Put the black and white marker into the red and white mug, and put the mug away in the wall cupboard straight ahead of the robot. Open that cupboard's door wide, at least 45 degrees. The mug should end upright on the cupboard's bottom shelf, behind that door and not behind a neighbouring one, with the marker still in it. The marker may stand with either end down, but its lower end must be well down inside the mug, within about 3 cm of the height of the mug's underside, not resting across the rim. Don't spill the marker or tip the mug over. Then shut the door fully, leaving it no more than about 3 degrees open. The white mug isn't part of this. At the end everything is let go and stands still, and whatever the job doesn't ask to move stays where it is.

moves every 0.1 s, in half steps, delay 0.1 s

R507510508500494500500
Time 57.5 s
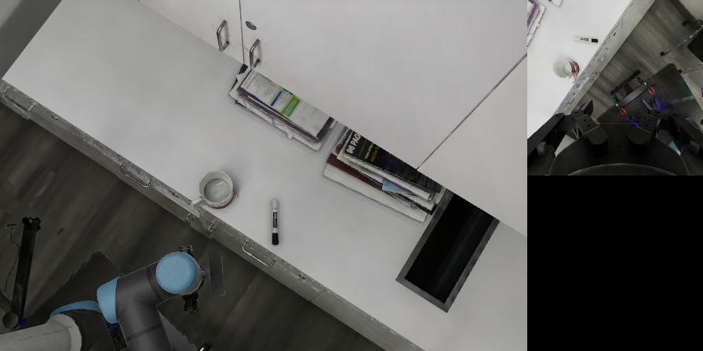C578 R460892273498600501511501401085

R515522517498486500500
R536552540498468502500
R549572557496456504500
R564596574496444506500
R567602580494438504500
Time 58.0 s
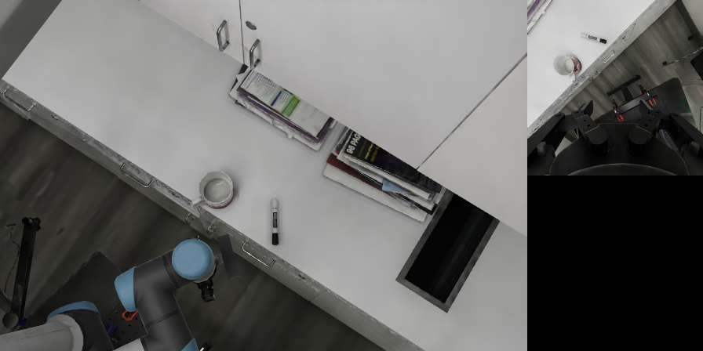C578 R467901281498600500531500405085

R571606582494434504500
R571604584494436504500
R571604582494436506500
R571606584494436504500
R571604582494434504500
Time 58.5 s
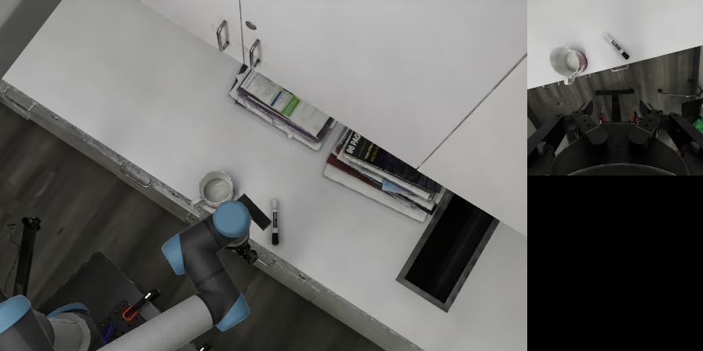C578 R484925299496600494573498431085

R571606584496436504500
R571606582494436506500
R571606582494436504500
R567598578494440504500
R562592572496444504500
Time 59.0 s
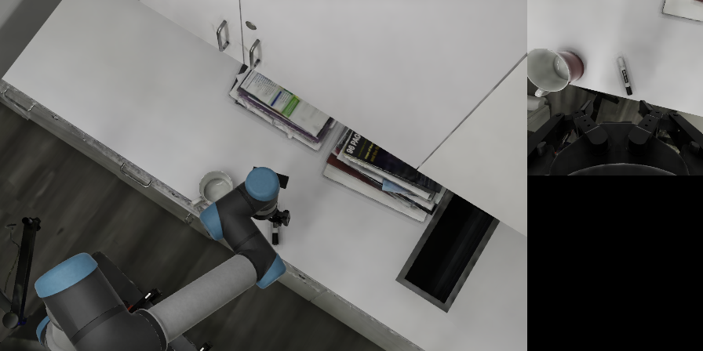C578 R501948318498599488597499475085

R545568553496458504500
R528548536498470502500
R511522515498488500500
R502512506
R498504500
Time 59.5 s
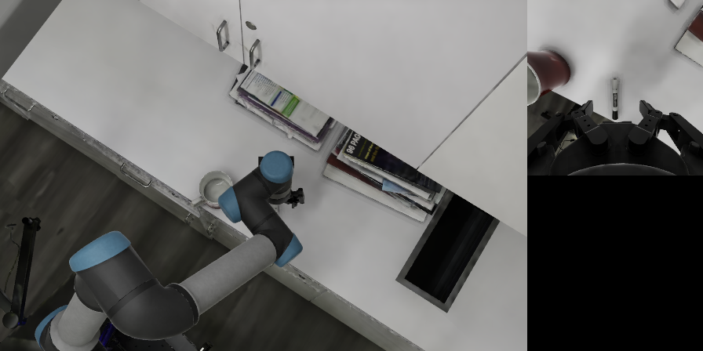C578 R509959328501599486600499501085

R496504500
R498504500
R498504498
R498502500
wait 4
R500514504500500502485
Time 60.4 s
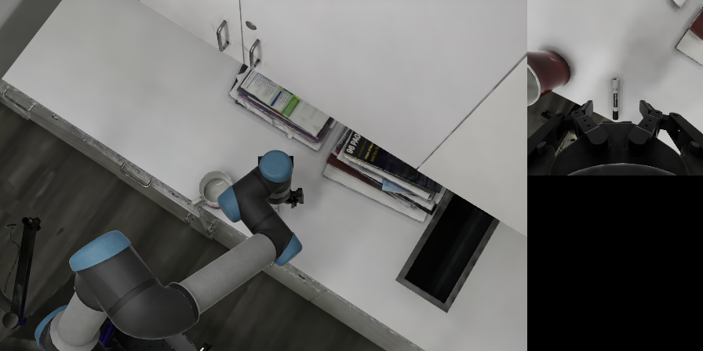C578 R509960328501599486600500501085

R500528508500500502485
R499550516500500500460
R499560522500500500469
R499560518500500500470
R499550510502500500485
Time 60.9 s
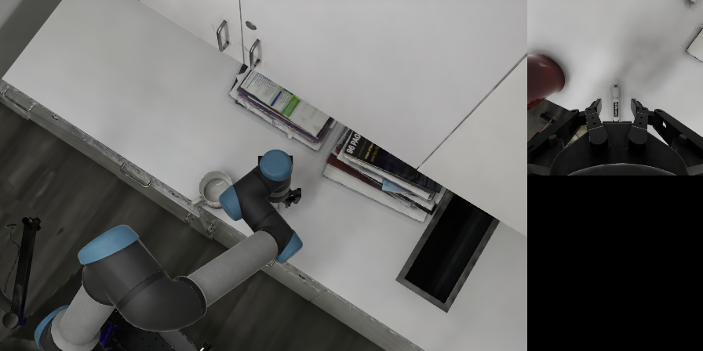C578 R509969331500599485600500501048

R500536502
R498532498
R500518498
R500510498
R502502498500500500460
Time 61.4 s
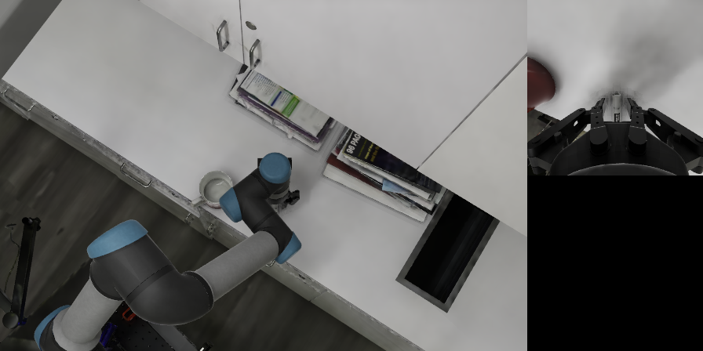C578 R508976331500599486600500501040

R500504498500500500460
R502502498500500500461
R502502500500500500476
R500500500500500500485
R502500498500500500485
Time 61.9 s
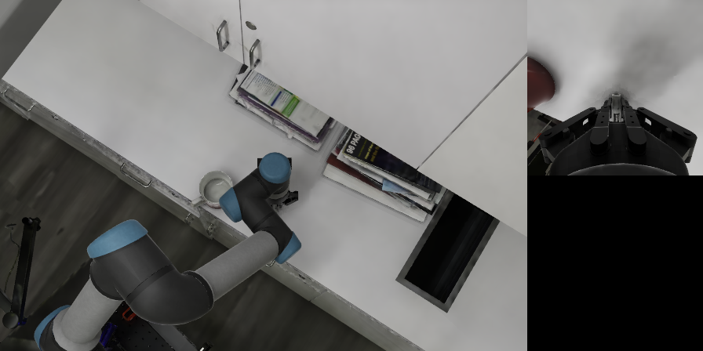C578 R508976331500599486600500501015

R498482500504502500485
R496466502506504498490
R490420507514508495490
R485386509520510493490
R475360517535516488490
R471360520543520487490
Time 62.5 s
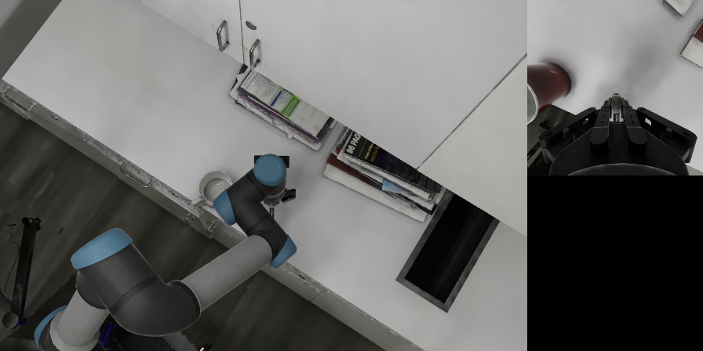C578 R506962332503600495600497496015

R460362528559528482490
R454360533567532478490
R446376537574534474490
R444390537574534476490
R435420540571532478490
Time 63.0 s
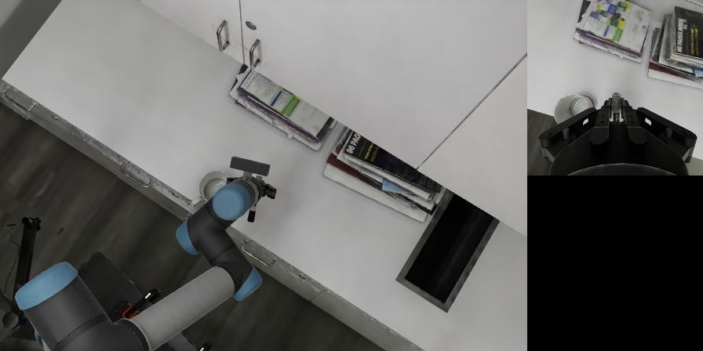C578 R496933339522590539595490471015

R429438544567532480490
R425464544561528480490
R427478542557528481490
R442494533545520485490
R454498525535516490490
